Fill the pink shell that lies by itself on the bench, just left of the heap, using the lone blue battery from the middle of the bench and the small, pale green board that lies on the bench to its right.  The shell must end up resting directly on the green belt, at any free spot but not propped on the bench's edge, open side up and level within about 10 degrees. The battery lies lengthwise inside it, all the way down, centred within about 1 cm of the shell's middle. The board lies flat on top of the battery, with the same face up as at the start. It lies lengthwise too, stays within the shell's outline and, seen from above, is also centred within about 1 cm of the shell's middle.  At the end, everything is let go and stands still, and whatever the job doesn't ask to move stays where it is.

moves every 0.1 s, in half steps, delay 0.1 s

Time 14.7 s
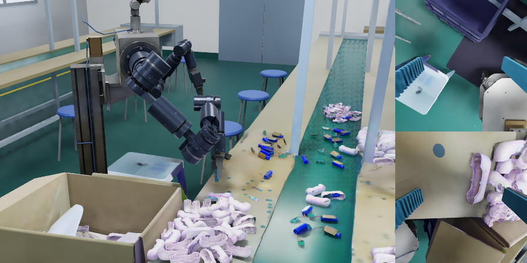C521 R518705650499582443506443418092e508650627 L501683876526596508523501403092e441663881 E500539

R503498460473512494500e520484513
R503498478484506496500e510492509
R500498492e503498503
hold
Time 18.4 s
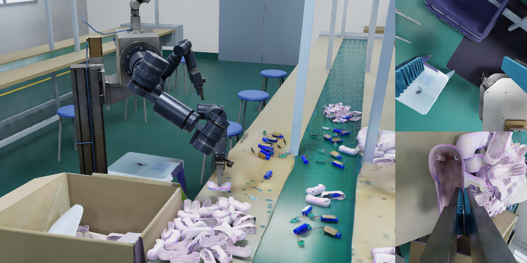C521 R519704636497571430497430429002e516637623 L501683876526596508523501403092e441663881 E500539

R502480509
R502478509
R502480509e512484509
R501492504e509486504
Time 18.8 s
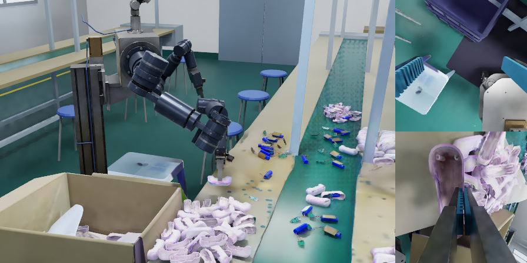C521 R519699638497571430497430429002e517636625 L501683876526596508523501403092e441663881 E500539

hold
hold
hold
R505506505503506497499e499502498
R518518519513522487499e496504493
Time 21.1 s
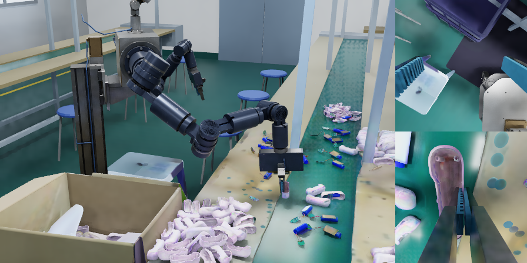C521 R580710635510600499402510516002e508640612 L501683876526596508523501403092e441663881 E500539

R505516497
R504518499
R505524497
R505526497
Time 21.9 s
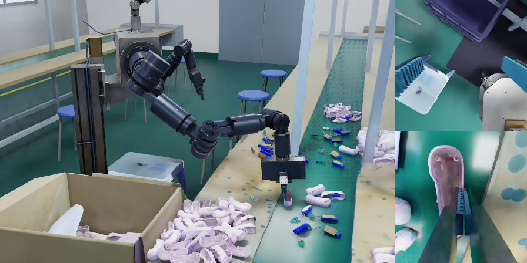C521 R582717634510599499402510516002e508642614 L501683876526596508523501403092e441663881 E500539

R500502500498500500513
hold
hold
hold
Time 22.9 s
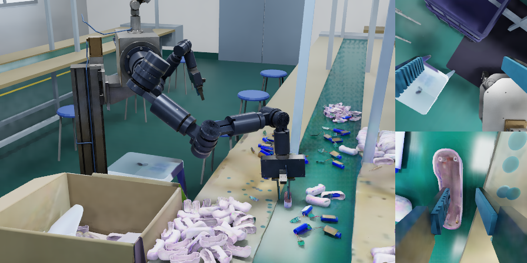C521 R581714634510600498402510515031e508641613 L501683876526596508523501403092e441663881 E500539

R500472498
R502478500
R502480500
R500474500
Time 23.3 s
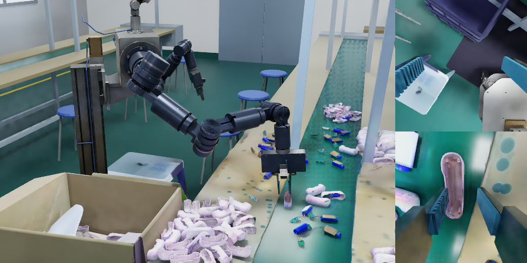C521 R581709634510600498402510515033e509639612 L501683876526596508523501403092e441663881 E500539

R500484500
hold
hold
hold
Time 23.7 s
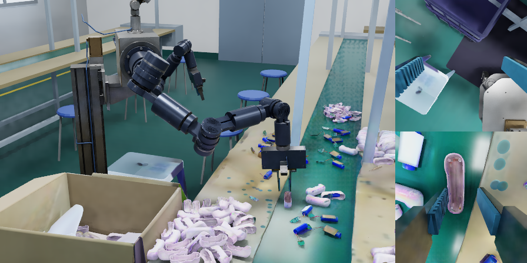C521 R581707634510600498402510515033e510638612 L501683876526596508523501403092e441663881 E500539

R499502512502502500500e503502505
R497508547503508503500e511506523
R495514589503516505500e524510549
R490518629504520507500e531512571
R484514646504524507500e532510583
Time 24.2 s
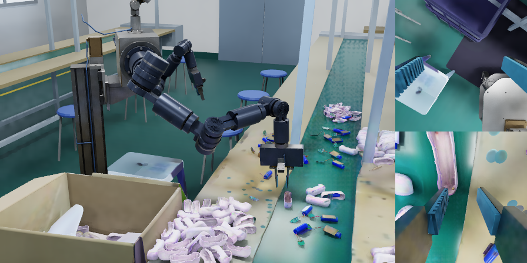C521 R581708644508600500403508523033e512639617 L501683876526596508523501403092e441663881 E500539

R476510655504524507500e530506591
R471504649503522507500e524504590
R473498625501520506500e518500582
R476496601499514504500e513498567
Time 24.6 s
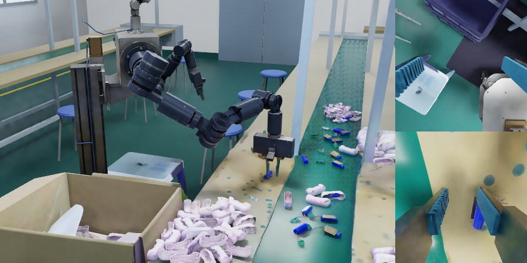C521 R575710678501600501410501544033e518641637 L501683876526596508523501403092e441663881 E500539

R483496562500508502500e507498541
R494498523e501500515
hold
hold
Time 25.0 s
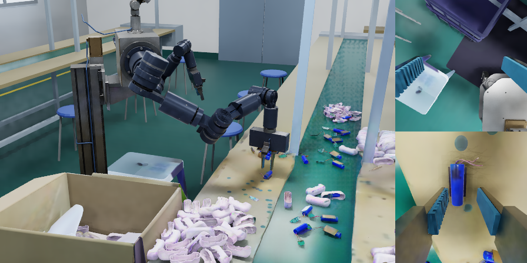C521 R573710690500600501412499548033e520641645 L501683877526596508523501403092e440663881 E500539

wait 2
R503508497
R506516493499502498500
R506524493
R503528495
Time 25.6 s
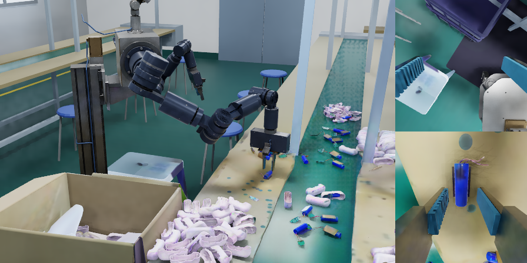C521 R574711689501600501413501549033e520641646 L501683877526596508523501403092e440663881 E500539

R503524495
R502518499
R500514500
R500508500500502500495
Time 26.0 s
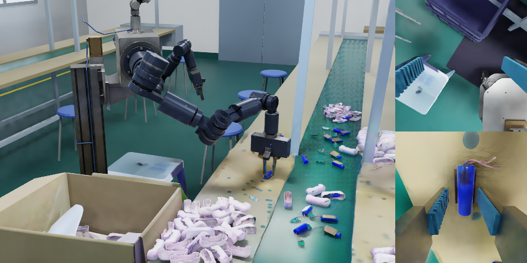C521 R575715688501600501413501549033e519642646 L501683877526596508523501403092e440663881 E500539

R500502500500502500495e494508507
R500500500500500500490e495508505
R500502500500500500490
R500502500500500500490
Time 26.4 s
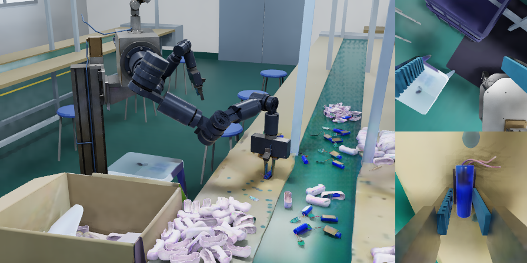C521 R575716688502600501413501550023e518643647 L501683877526596508523501403092e440663881 E500539

R500500500500500500490
R500500500500500500491
R500502500500500500495
R500500500500500500495
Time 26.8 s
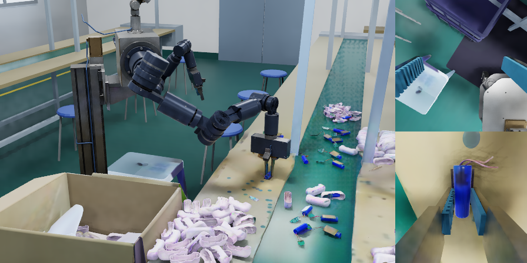C521 R575716688502600501413501550018e518643647 L501683877526596508523501403092e440663881 E500539

R498488500500500500495
R498478500500500500505
R500474502
R502474500
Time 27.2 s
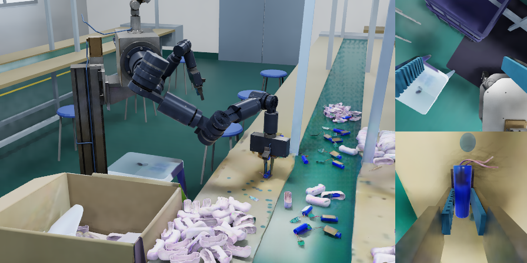C521 R574715688501600500413501549018e518643646 L501683877526596508523501403092e440663881 E500539

R502472500
R500472500
R500480500
R500480500
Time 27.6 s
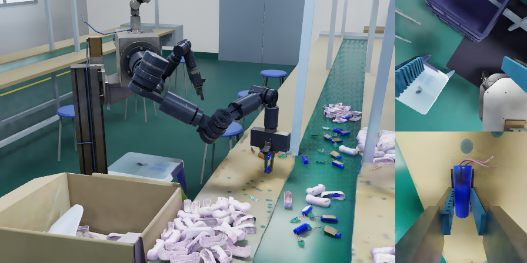C521 R574709688501600500413501549018e520641646 L501683877526596508523501403092e440663881 E500539

R500476500e500502508
R502486500e498506510
hold
hold
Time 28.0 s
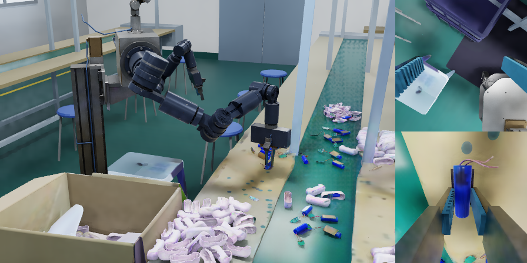C521 R574705688501600501413501550018e520641647 L501683877526596508523501403092e440663881 E500539

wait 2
R501500494e501500496
R508504475500494500500e501498488
R518508451500488502500e499498477
R525510428500486502500e500494467
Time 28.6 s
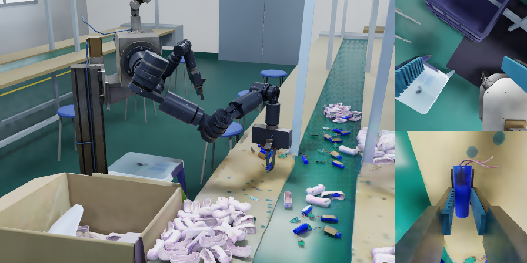C521 R575705686501600500412501547018e520641646 L501683877526596508523501403092e440663881 E500539

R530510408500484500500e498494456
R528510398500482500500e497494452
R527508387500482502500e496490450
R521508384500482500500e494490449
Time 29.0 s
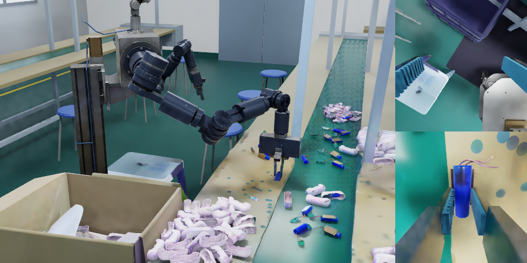C521 R581708664500600500406500533018e519640636 L501683877526596508523501403092e440663881 E500539

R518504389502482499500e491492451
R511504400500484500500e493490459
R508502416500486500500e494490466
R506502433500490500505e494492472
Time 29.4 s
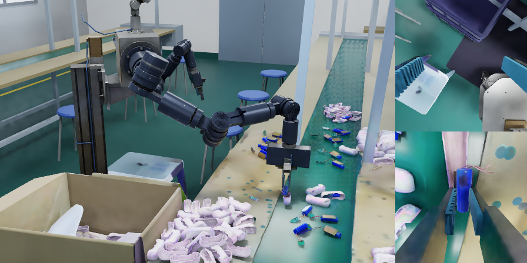C521 R584709642500600501402500519014e518638627 L501683877526596508523501403092e440663881 E500539

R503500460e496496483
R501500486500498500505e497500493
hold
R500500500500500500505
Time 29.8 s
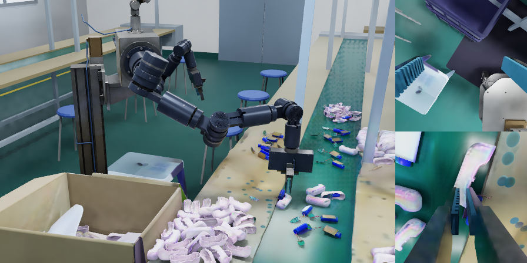C521 R585709635500600500401500515007e517637623 L501683876526596508523501403092e440663881 E500539

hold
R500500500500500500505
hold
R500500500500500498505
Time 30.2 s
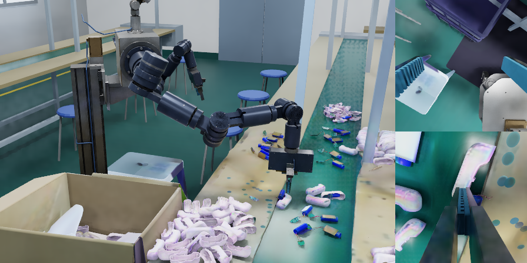C521 R585709635500600500401500515001e517637623 L501683876526596508523501403092e440663881 E500539

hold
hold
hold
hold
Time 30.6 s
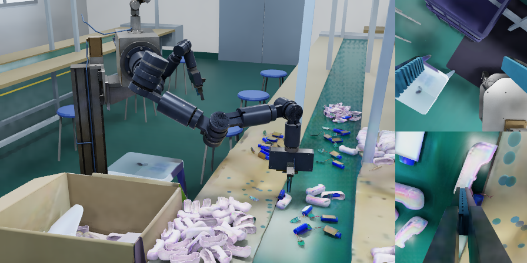C521 R585708635501600501401501515000e517637623 L501683876526596508523501403092e440663881 E500539

hold
R499502498500506500537
R499502496500512500537
R496504493500522500521
R492506490500530500500
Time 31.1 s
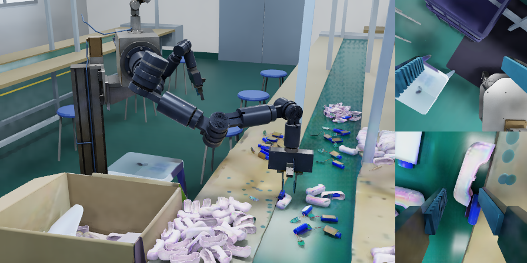C521 R585709635501600501403501523037e517637623 L501683876526596508523501403092e440663881 E500539

R490508489500532502500
R490508489500532502500
R494512492500526500500
R494518492500522500500
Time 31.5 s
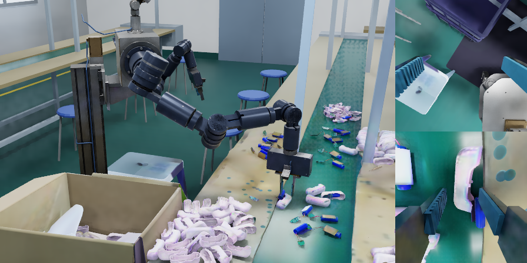C521 R584710633500600501410500543037e515638622 L501683876526596508523501403092e440663881 E500539

R497524495500512500500
R500526498
R500526498
R500522502
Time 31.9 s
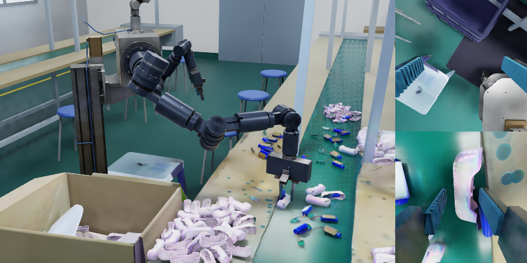C521 R583715631501600501415500552037e514640622 L501683876526596508523501403092e440663881 E500539

R498520501
R502512499500500500495
R507504496500500500495
R512498493500500500493
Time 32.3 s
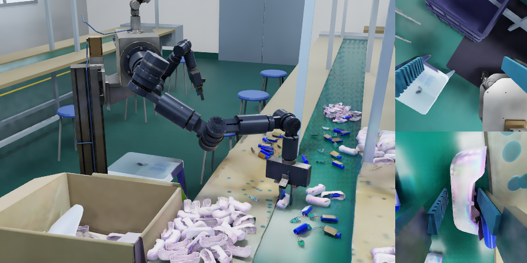C521 R583719631500600501415499552033e514641623 L501683876526596508523501403092e440663881 E500539

R516498492500500500494
R514500493500500498484
R511500496500500498486
R507500496500500500482
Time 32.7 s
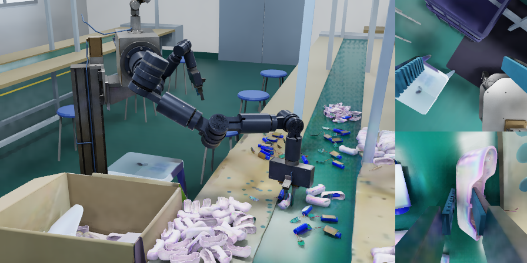C521 R585719629500600501415500552018e516639624 L501683876526596508523501403092e440663881 E500539

R507498497500500500485
R504500499
hold
R502488500500498500500
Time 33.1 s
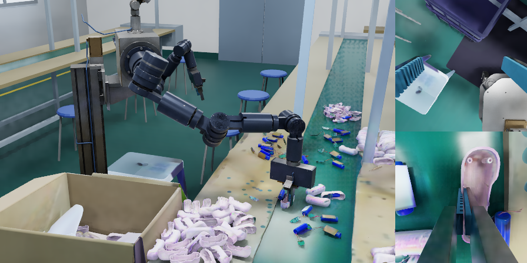C521 R586719628500600501415500553002e517638625 L501683876526596508523501403092e440663881 E500539

R500476498500496502499
R500482498
R499488494503486503499
R496484489504476507499
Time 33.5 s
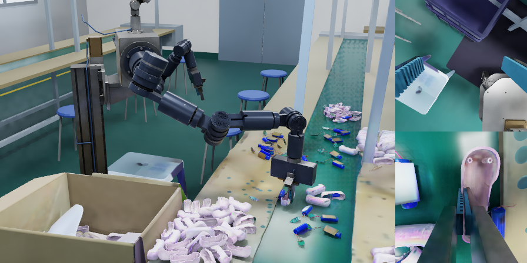C521 R586716628499600501413499549002e518636626 L501683876526596508523501403092e440663881 E500539

R498488491503484505499
R499494496501490502499
R497498495500492502499
R499498498501492502499
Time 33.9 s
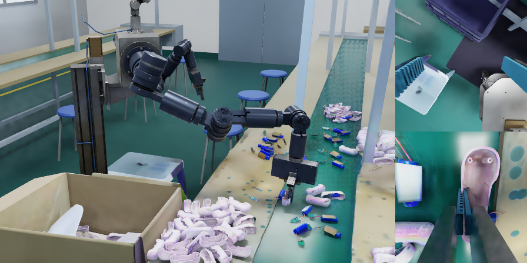C521 R586714626496600502408495538002e520633627 L501683876526596508523501403092e440663881 E500539

R499500496501492502499
R501498496501492502499
R499498498501492502499
R500498498500494502499
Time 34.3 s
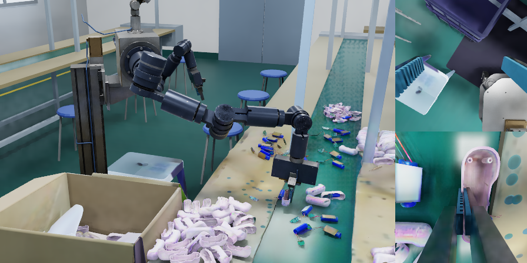C521 R585714625493600503406492532002e522631628 L501683876526596508523501403092e440663881 E500539

R499500498500492502499
R500498498502492500499
R499498496501492502499
R500500498501494502499
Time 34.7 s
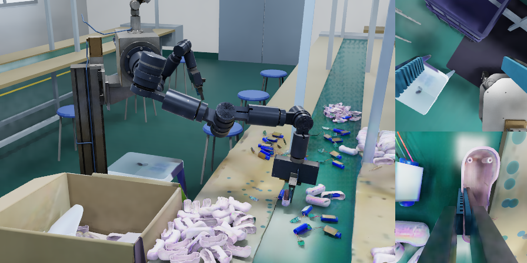C521 R584714624491600503404491527002e523630630 L501683876526596508523501403092e440663881 E500539

R502498500
hold
hold
hold
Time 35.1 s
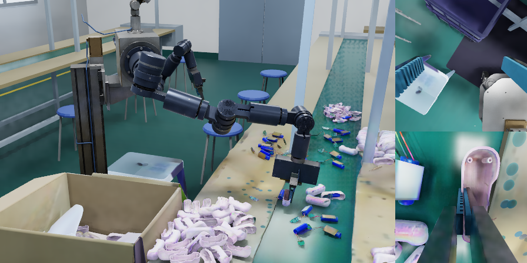C521 R585713624491600503404490524002e524628632 L501683876526596508523501403092e441663881 E500539

hold
R496508501
R490516500500502498499
R488522499502504499499
R487526495
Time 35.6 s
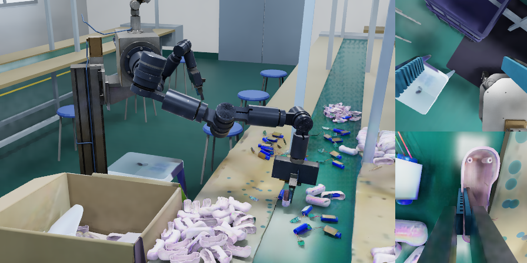C521 R585714625492600504404491525002e523630629 L501683877526596508523501403092e440663881 E500539

R492518498
R498510500
R500508500
R500504498500500500514
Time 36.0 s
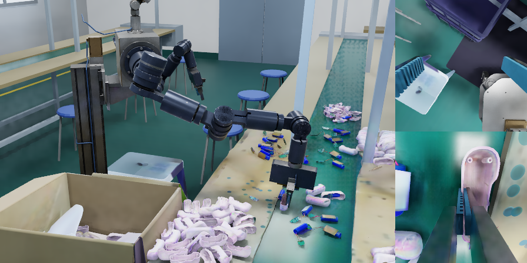C521 R583718624492600505404491526002e521633628 L501683877526596508523501403092e440663881 E500539

R500502500500500500513
hold
hold
hold
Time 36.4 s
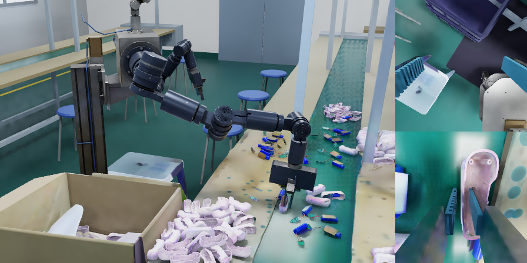C521 R583719624492600505404491526014e521633628 L501683877526596508523501403092e440663881 E500539

hold
R500488502500500500511
R499476504500500500511
R501474506
R500486502
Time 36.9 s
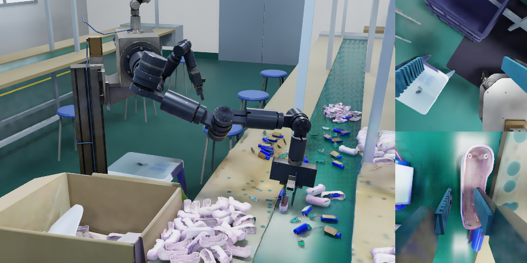C521 R583715625492600505404491526025e521633627 L501683877526596508523501403092e440663881 E500539

R498492510
R497488520500502498500
R498488524
R498488524
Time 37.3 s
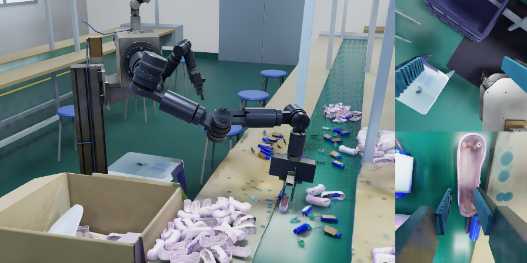C521 R583713628493600505404492527025e520634625 L501683877526596508523501403092e440663881 E500539

R496488524498500500500
R497488522
R498496524499502498500
R498502526499502496500
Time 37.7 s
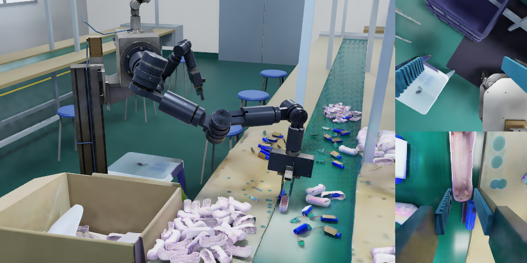C521 R582710633494600504404493528025e519635625 L501683877526596508523501403092e440663881 E500539

R496504524499502498500
R499504522499502498500
R499502520499502498500
R498502518
